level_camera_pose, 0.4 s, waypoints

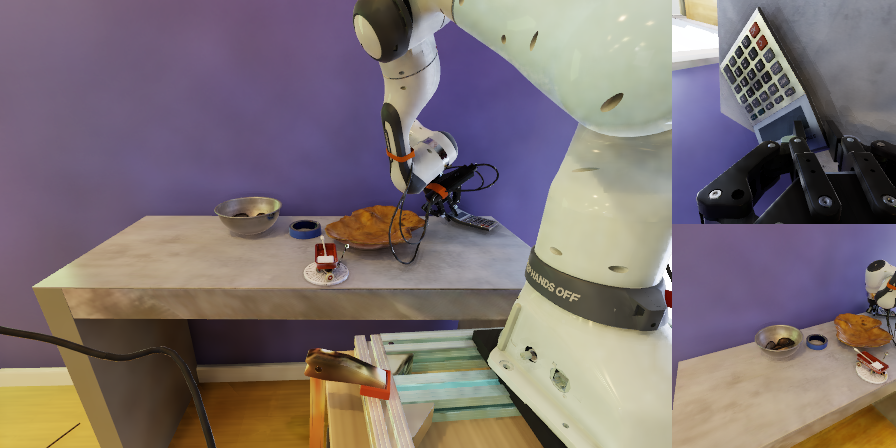R 369 358 961, 55 81 20, -81 57 -14, 25. Camera 387, 0 37 93, 100 0 0
R592590490555581520419557486025

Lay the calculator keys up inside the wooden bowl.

R588576487554582519419557486000
